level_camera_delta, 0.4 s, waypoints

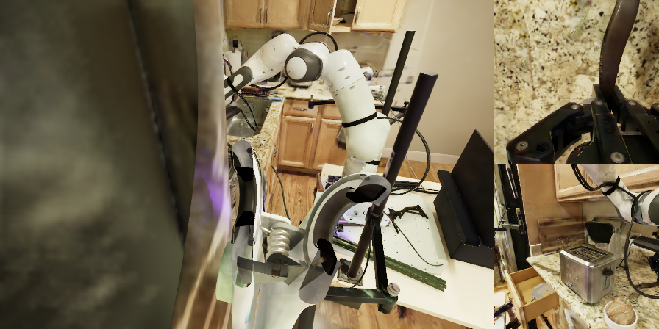R -159 630 1140, -2 100 1, -53 -1 -85, 13. Camera 759, 0 57 82, 100 0 0

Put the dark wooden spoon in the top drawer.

R517488489499502498487
